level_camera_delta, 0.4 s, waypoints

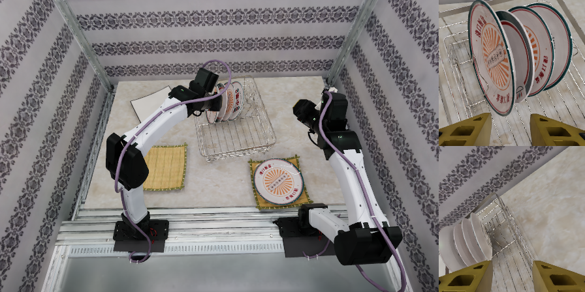R 269 646 530, -12 49 86, 81 56 -20, 28. L -40 705 619, 23 74 64, 97 -12 -22, 28. Camera 939, -2 86 51, 100 2 0

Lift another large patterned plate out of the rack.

R500500500500500500499 L517551533501498499501
